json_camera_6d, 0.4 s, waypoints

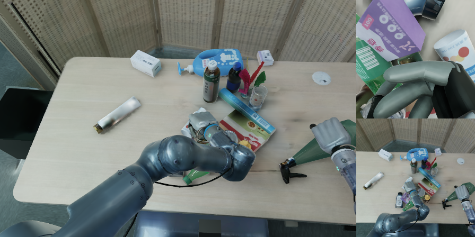R 493 78 802, 18 46 87, -35 -79 49, 94, tips -49 68 130, -58 150 131, -60 81 85, -70 68 75, -75 71 47. L 104 64 883, 20 56 80, -33 -73 60, 56, tips -10 84 126, 3 133 140, 8 93 80, 28 73 79, 49 83 86. Camera 850, -6 -50 -86
{"right": {"position": [0.493, 0.078, 0.802], "rotation": [-0.917, 0.397, -0.019, -0.355, -0.795, 0.493], "gripper": 0.094, "thumb": [-0.049, 0.068, 0.130], "index": [-0.058, 0.150, 0.131], "middle": [-0.060, 0.081, 0.085], "ring": [-0.070, 0.068, 0.075], "little": [-0.075, 0.071, 0.047]}, "left": {"position": [0.104, 0.064, 0.883], "rotation": [-0.924, 0.381, -0.038, -0.327, -0.733, 0.596], "gripper": 0.056, "thumb": [-0.010, 0.084, 0.126], "index": [0.003, 0.133, 0.140], "middle": [0.008, 0.093, 0.080], "ring": [0.028, 0.073, 0.079], "little": [0.049, 0.083, 0.086]}}

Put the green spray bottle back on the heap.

{"right": {"position": [0.494, 0.096, 0.832], "rotation": [-0.917, 0.397, -0.024, -0.356, -0.794, 0.493], "gripper": 0.099, "thumb": [-0.049, 0.068, 0.130], "index": [-0.058, 0.149, 0.131], "middle": [-0.060, 0.081, 0.085], "ring": [-0.070, 0.068, 0.075], "little": [-0.075, 0.071, 0.047]}, "left": {"position": [0.105, 0.074, 0.894], "rotation": [-0.933, 0.359, 0.003, -0.267, -0.699, 0.663], "gripper": 0.062, "thumb": [-0.010, 0.085, 0.126], "index": [0.003, 0.133, 0.140], "middle": [0.008, 0.093, 0.080], "ring": [0.028, 0.073, 0.079], "little": [0.049, 0.083, 0.086]}}
